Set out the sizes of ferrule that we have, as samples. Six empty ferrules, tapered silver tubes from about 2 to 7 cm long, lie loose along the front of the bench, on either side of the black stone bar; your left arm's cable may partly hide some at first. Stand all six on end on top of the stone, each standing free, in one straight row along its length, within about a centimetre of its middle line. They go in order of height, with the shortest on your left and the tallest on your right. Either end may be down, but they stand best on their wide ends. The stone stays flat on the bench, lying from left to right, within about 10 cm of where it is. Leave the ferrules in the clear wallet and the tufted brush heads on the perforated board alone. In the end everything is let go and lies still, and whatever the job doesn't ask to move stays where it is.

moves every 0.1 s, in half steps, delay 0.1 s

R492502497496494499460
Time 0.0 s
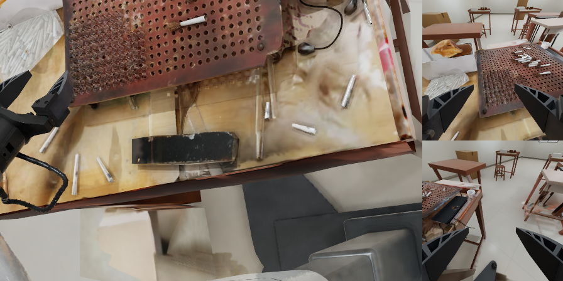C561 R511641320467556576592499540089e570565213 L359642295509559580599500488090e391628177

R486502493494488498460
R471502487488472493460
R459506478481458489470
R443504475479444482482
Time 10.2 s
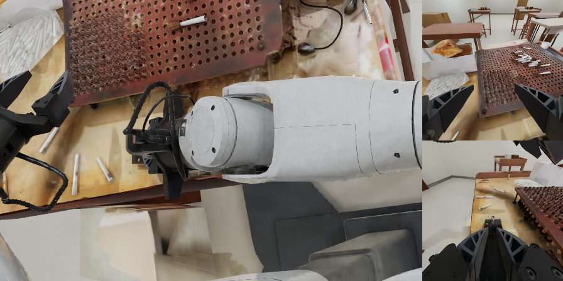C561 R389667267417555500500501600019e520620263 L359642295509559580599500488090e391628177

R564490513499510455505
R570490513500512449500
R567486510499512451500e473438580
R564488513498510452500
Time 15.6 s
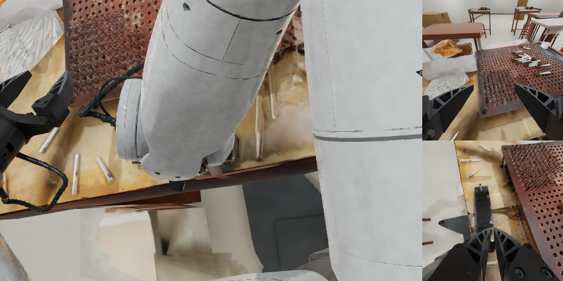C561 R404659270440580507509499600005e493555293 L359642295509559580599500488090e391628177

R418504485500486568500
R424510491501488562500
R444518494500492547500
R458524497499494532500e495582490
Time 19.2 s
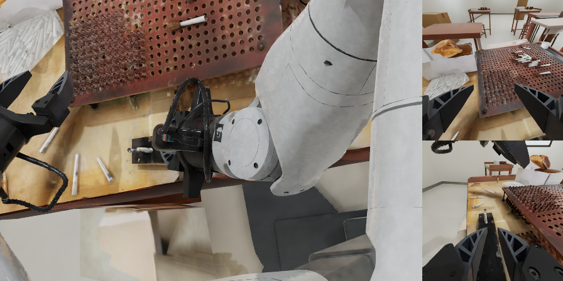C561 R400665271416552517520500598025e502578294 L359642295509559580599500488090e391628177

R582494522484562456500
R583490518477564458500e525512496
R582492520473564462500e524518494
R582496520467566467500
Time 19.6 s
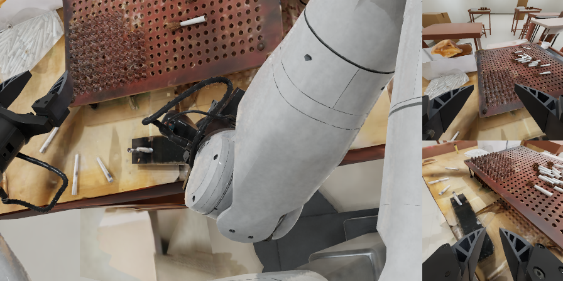C561 R419666276453579539563500577027e506578293 L359642295509559580599500488090e391628177

R582496522465566468500
R581498523460566475500
R581500528457568478500
R586504532455570483500
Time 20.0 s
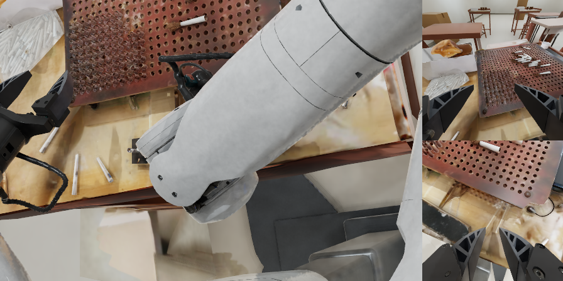C561 R437666279489596526592500539027e514579292 L359642295509559580599500488090e391628177

R584504533455570490500e572482484
R584508531453568495500e584484475
R582508537456566499500
R573512529461558503500
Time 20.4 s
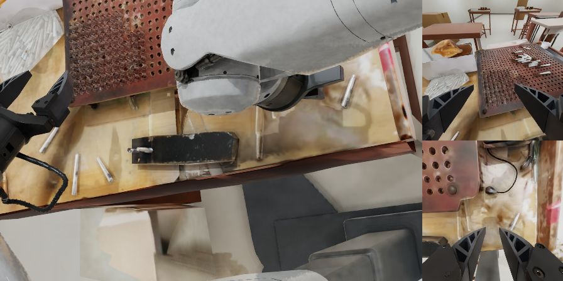C561 R454668283499600493600500492027e528578287 L359642295509559580599500488090e391628177

R559514524468548505500
R539512515479532505500
R526510510489520502500e532528471
R511506504495508502500e518532479
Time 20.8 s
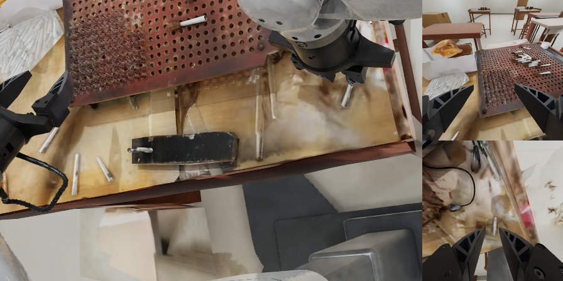C561 R463670286493597478595499468027e538580281 L359642295509559580599500488090e391628177

R503504503
hold
hold
hold
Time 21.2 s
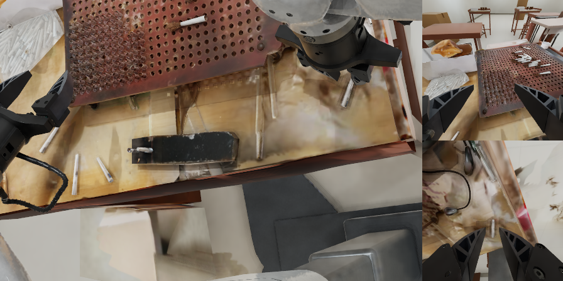C561 R463671286492597477594500467027e540583279 L359642295509559580599500488090e391628177

hold
R502508501
R504518501
R503522499500502500500
R501520498e501524492
R501516498e500526489
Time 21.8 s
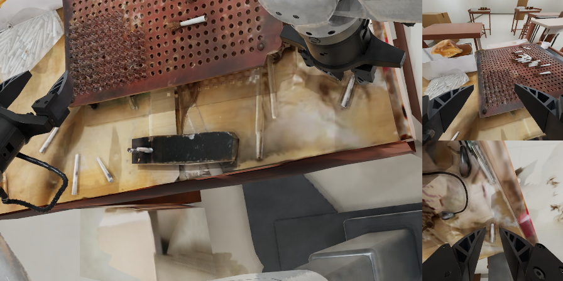C561 R464675287492597478594500466027e540585279 L359642295509559580599500488090e391628177

R499510497
R498504499500502500473
R497502501500500500473
R497502501500500500486
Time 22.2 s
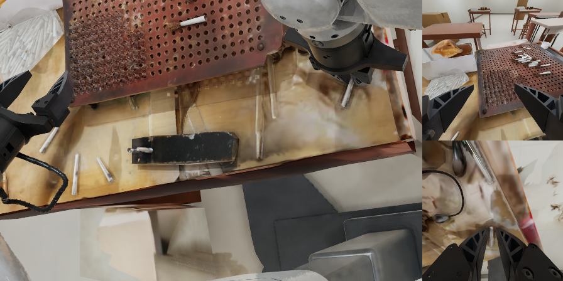C561 R464676286492597477594500466009e540588278 L359642295509559580599500488090e391628177

Re500510496
Re501510496
hold
hold
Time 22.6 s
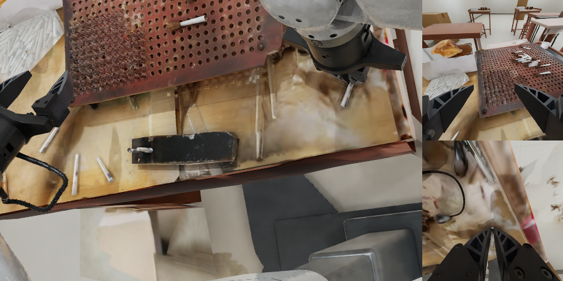C561 R464676287492597478594500466004e540589277 L359642295509559580599500488090e391628177

hold
R500490500500500500508
R500482500
R499460502
R500446506
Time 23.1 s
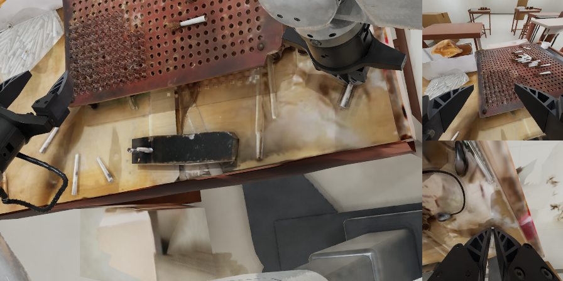C561 R464673286492597477594499466005e540587278 L359642295509559580599500488090e391628177

R492442516504494500500
R485446522509488499500
R466448524520474497500
R453452523530462494500
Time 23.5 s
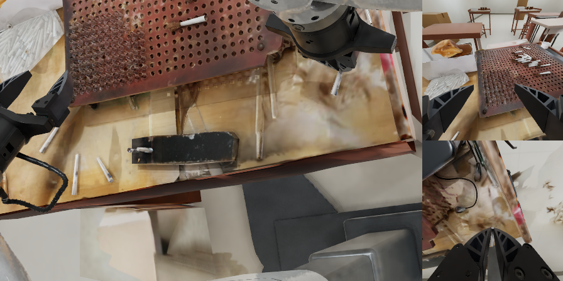C561 R461663291496599484597500474005e537584281 L359642295509559580599500488090e391628177

R432458517542448496500
R422464514550438497500
R415468501552432504500
R411470497552432509500e441446534
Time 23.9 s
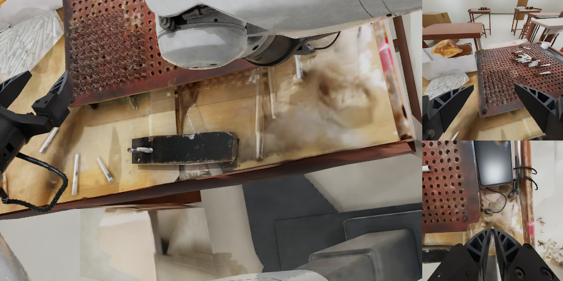C561 R446655295497598518599501515005e527579287 L359642295509559580599500488090e391628177

R411476486549432516500e454444528
R416478484553432519500
R419488464546434525500
R415492454540432530500
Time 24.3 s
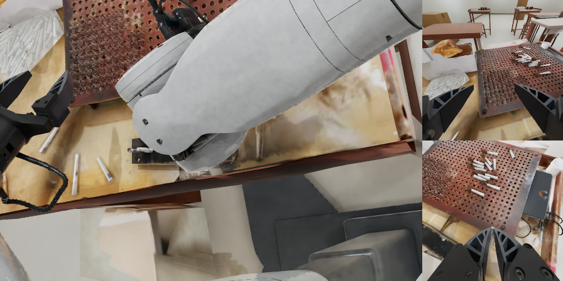C561 R430651294471586543584501555005e520574291 L359642295509559580599500488090e391628177

R418500444536434535500
R420504439532436540500
R424514434525436543500
R425520438520438544500
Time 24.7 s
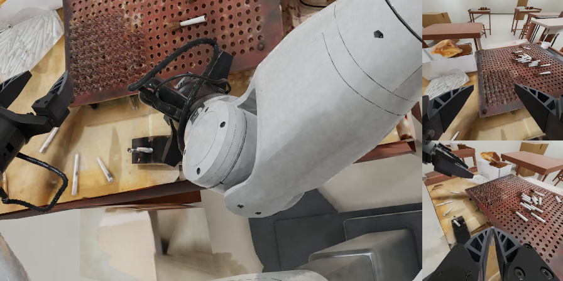C561 R410649282428558538547501588005e520577291 L359642295509559580599500488090e391628177

R433528445515444542500
R436530449509448540500
R452536463506462530500
R463540474502474522500
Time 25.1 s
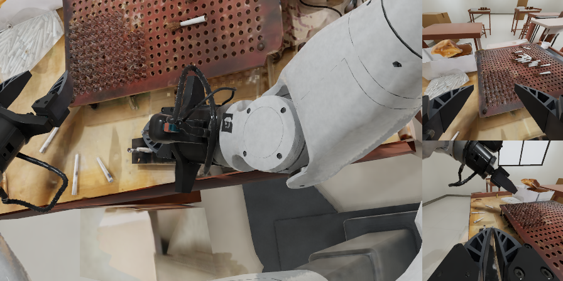C561 R396653270405529507508501600005e516584290 L359642295509559580599500488090e391628177

R476536483500484513500
R489532496500494504500
R496518500
R498512499
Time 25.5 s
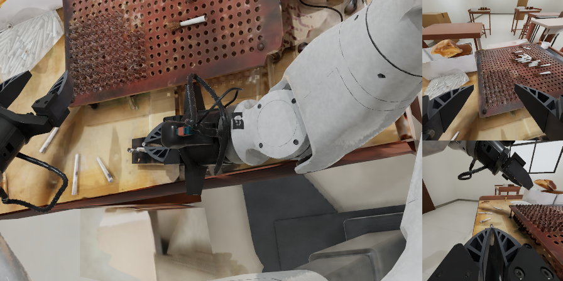C561 R392660268402521497497500600005e511591289 L359642295509559580599500488090e391628177

R498504499
hold
R496498499
R498498499
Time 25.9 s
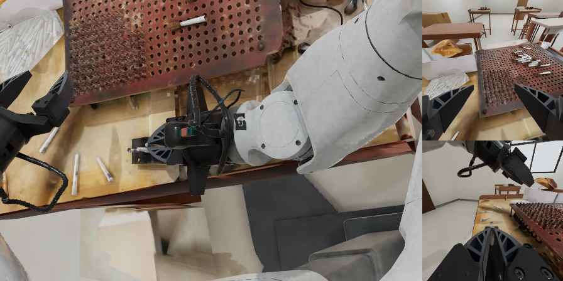C561 R392661267402521497497500600005e510592288 L359642295509559580599500488090e391628177

hold
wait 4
R498504499500500500509
R496510499
R496514499
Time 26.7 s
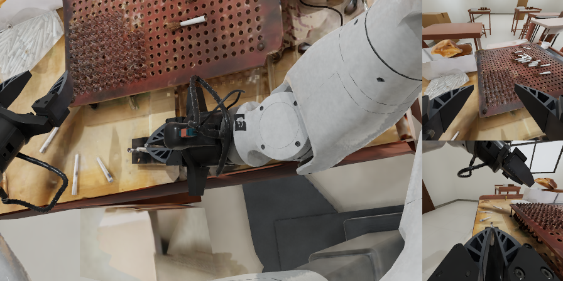C561 R392661267402521498498500600005e510592288 L359642295509559580599500488090e391628177

R496512499
R498510499
R499508497
R499506497
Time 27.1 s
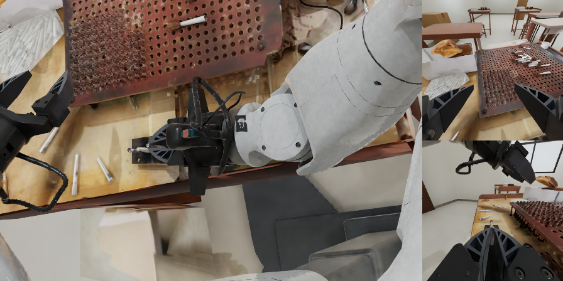C561 R391663267402521498498500600005e509594288 L359642295509559580599500488090e391628177

R501504498
R501502498500500500514
R501502498500500500513
R501504498500500500508
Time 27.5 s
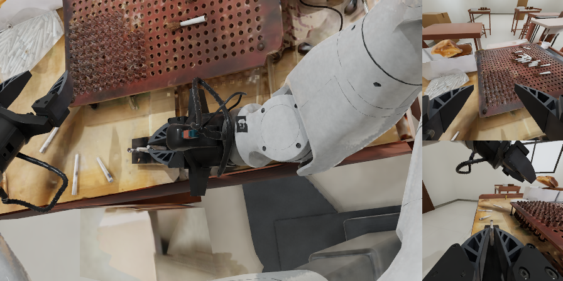C561 R391664267402521498498500600013e509594288 L359642295509559580599500488090e391628177

hold
hold
hold
hold
R506498500 L500500500500500500460
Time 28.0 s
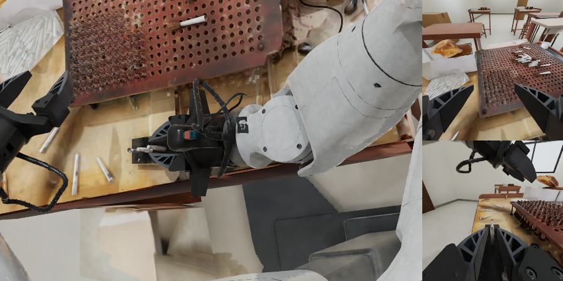C561 R391664267402521498498500600017e509594288 L359642295509559580599500488090e391628177

R513496500 L500500500500500500460
R525486503 L500500500500500500460
R535476504 L500500500500500500470
R547444507 L500500500500500500482
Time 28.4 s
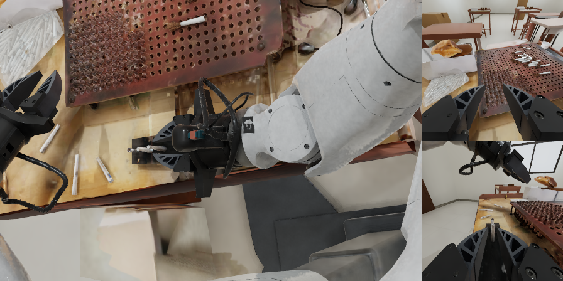C561 R395662267402521498498500600017e514590288 L359642295509559580599500488033e391628177

R553418507 L500500500500500500494
R569408510
R583412511
R607442516
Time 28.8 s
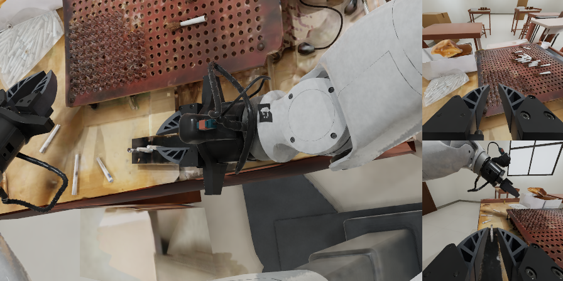C561 R407647268402521497497501600017e526580287 L359642295509559580599500488027e391628177

R621468519e620450434 Le510506508
R631492521e618464418 Le512506509
R630496524
R630500524
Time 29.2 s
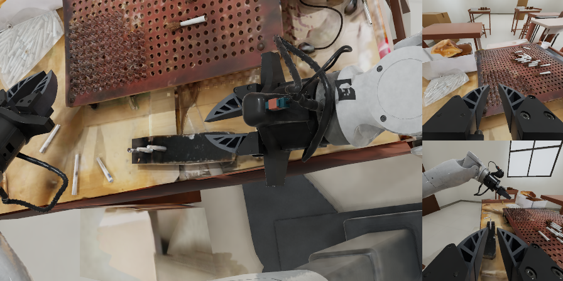C561 R434641271402520496496501600017e550569272 L359642295509559580599500488027e392629178

R629502526
R629502526
R625500525
R604500525
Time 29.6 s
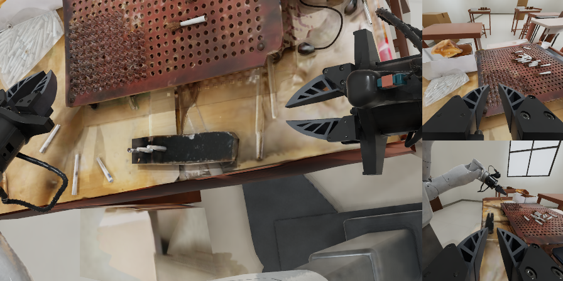C561 R457641273402521495495501600017e564565254 L359642295509559580599500489027e392629178

R585500523
R558498517 Le512504509
R535496515 Le513506511
R516496510e502504488
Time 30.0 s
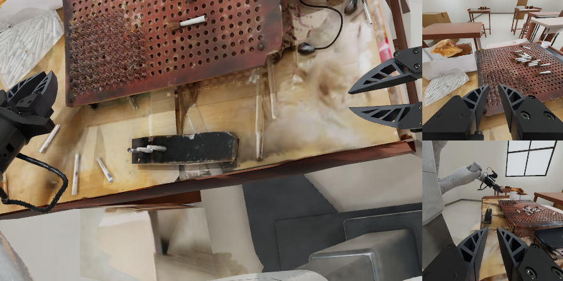C561 R472642275402521497497501600017e570570235 L359642295509559580599500488027e393629179

R505498508e499496504
hold
hold
hold
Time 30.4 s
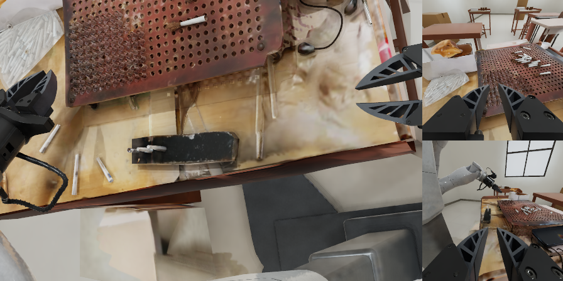C561 R473642276402521497498501600017e570570234 L359642295509559580599500489027e394629180

R499498502
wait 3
L502498501e498500499
L505496504502504501500e490498498
L509492510502506501500e477498498
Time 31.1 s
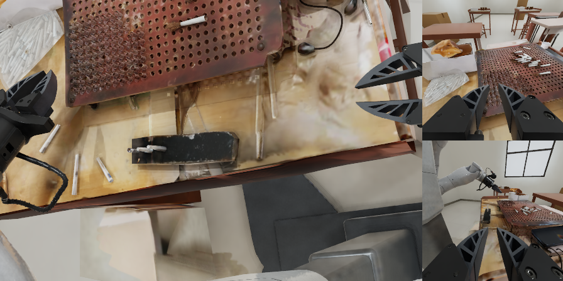C561 R473642277402521498498500600017e570570233 L360641295510558581599500487027e392629180

L512490513502510501500e465494496
L520486516502514501500e455492496
L524486517502516501500e444488494
L529486519502518501500e436484495
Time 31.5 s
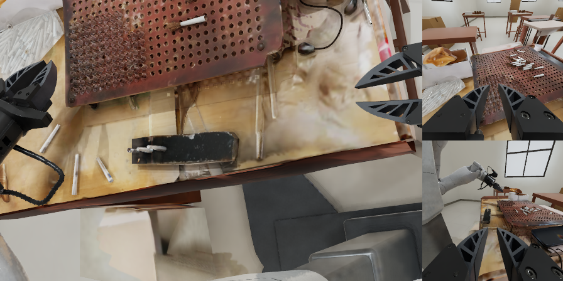C561 R473641277402521498498500600017e570570233 L363638298516557581598500480027e386628179

L534488517499522502500e429478497
L539488515497524501500e422472499
L543492511496524499500e415466501
L545498506494526500500e412458502
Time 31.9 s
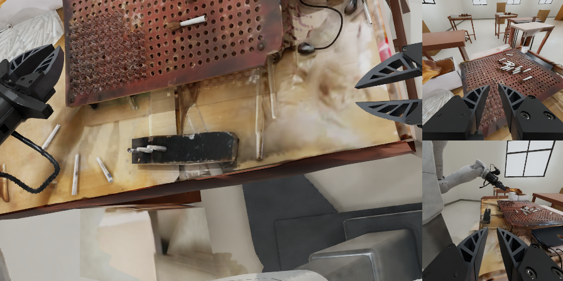C561 R473641276402521498498500600017e570570233 L372634302531556577593499463027e370622179

L548504498489526500500e408450507
L548508492485526499500e406440512
L544516484482526498500e408432517
L538522478477524498500e411424523
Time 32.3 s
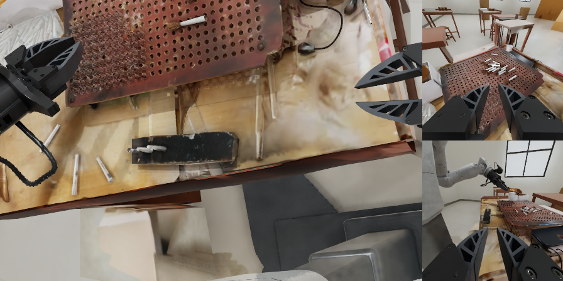C561 R473641276402521498498500600017e570570233 L382635301546560565585493447027e352611181

L534528472474520501500e416416526
L525534467471518502500e422408533
L517540459467516503500e429400538
L504542455464510506500e437396543
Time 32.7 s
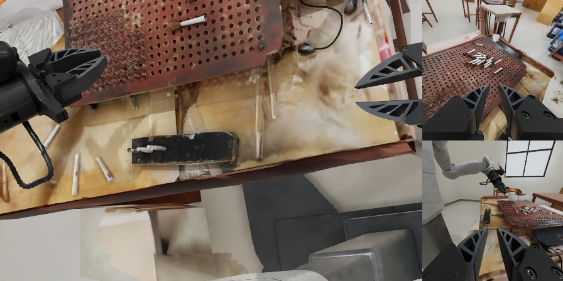C561 R473641276402521498498500600017e570570233 L389640295554570546577480439027e337594188

L495542451462506510500e447392546
L485542448460504511500e457388552
L473542445459502513500e469386557
L459536449460496515500e479386558
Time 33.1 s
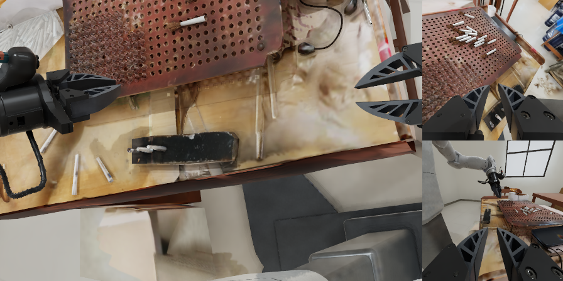C561 R473641276402521498498500600017e570570233 L388646286553581527576469444027e328575196

L450530452463492520500e491388559
L448534445460492522500e502390565
L436520455466488524500e511394562
L431512462469486527500e520402561
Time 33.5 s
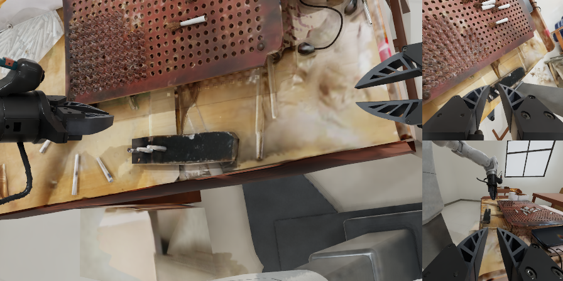C561 R473641276402521498498500600017e570570233 L378652276540592504585465460027e327552209

L427508460469486527500e527408559
L427500467473486528500e534416557
L426496469474484529500e540424553
L429490472477484528500e543430550
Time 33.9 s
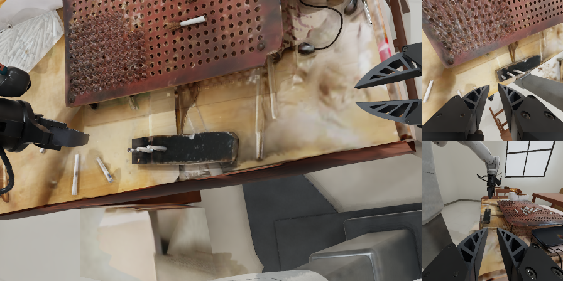C561 R473641276402521498498500600017e570570233 L365652269524597490594475477027e333535220

L432488475481484527500e545438546
L437484479484486526500e544446542
L443482486487488523500e542456537
L450482490490488522500e538464531
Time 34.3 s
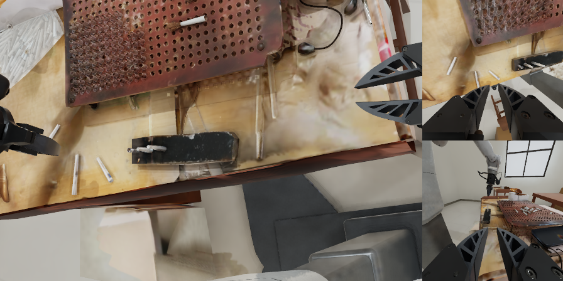C561 R473641276402521498498500600017e570570233 L353649266509598481599489489027e341524228

L459484491491490518500e533472527
L467486492493492514500e528478521
L475488493494494511500e522484516
L485494494495498507500e514490509
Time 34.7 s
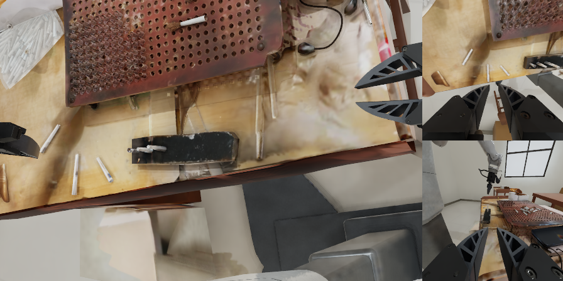C561 R473641276402521498498500600017e570570233 L347647265502597477600497495027e346519232

L492498497e505496504
L497500497
hold
hold
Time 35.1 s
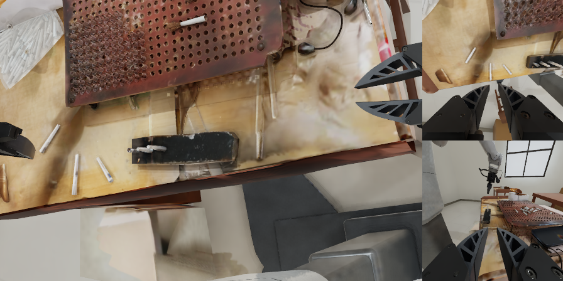C561 R473641276402521498498500600017e570570233 L346646264500597476600499496027e348518233

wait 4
L496508499
L495514496
L494536493e514506533
L491554490e511516545
L487576478497500503500
